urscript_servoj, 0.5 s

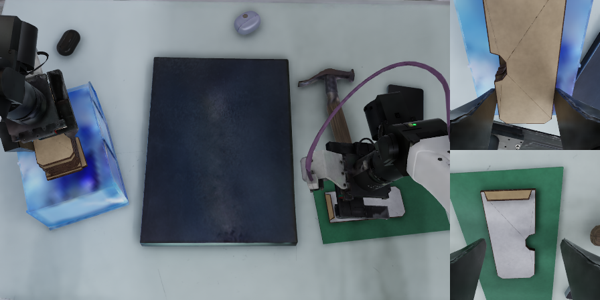R joints 10 92 57 -51 -19 -84, 268 -235 52, 0 33 -95, 100 7 3, 83. L joints -3 91 83 -66 -8 -22, 313 302 177, 30 12 -95, 35 -94 -1, 62. Camera -4 2 880, 39 1 -92, 2 -100 0
servoj([0.1830, 1.6107, 0.9928, -0.8947, -0.3306, -1.4607]) # right
rq_move(6) # right
servoj([-0.0471, 1.5829, 1.4484, -1.1456, -0.1378, -0.3790]) # left
rq_move(70) # left

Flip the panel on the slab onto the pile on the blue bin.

servoj([0.1937, 1.6211, 0.9400, -0.8837, -0.3378, -1.4827]) # right
rq_move(3) # right
servoj([-0.0465, 1.5745, 1.4461, -1.1430, -0.1375, -0.3819]) # left
rq_move(107) # left
